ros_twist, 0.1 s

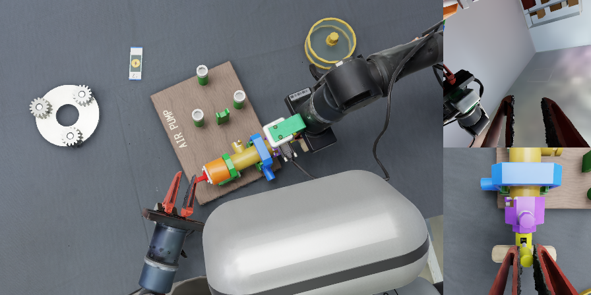R 312 -111 140, -3 25 -97, 98 17 1, 9. L 273 110 182, 85 -52 11, 45 81 38, 21. Camera 166 75 1037, 17 -5 -98, -26 -96 0

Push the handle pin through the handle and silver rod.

right_twist: {linear: {x: -0.005, y: -0.002, z: -0.008}, angular: {x: 0.01, y: -0.05, z: 0.00}}
right_gripper: {position: 0.000}
left_twist: {linear: {x: 0.000, y: 0.000, z: 0.000}, angular: {x: 0.00, y: 0.00, z: 0.00}}
left_gripper: {position: 0.022}
